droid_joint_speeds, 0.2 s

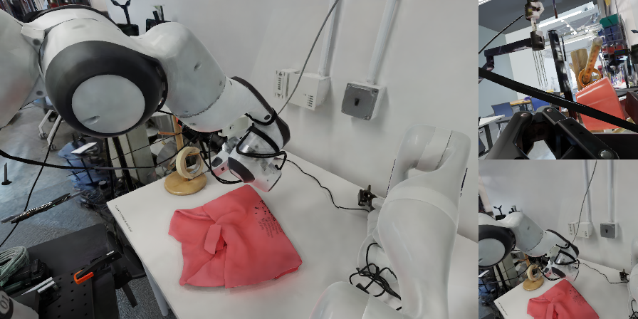R joints -10 52 18 -95 75 73 50, 522 312 284, -38 87 31, 87 45 -20, 69. Camera 292 -408 598, 43 73 -53, 86 -50 0

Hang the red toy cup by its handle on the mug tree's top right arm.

[0.00, -0.05, 0.00, -0.06, 0.01, 0.02, 0.02, 0.20]
